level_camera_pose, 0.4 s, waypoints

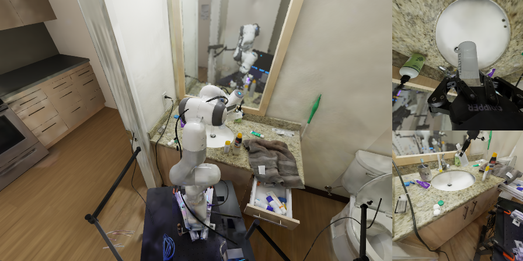R 197 858 1096, -21 89 41, -91 -3 -41, 57. Camera 1028, 0 67 74, 100 0 0
R549715524479589541409497459057

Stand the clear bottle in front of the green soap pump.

R595722541475561575405501468018
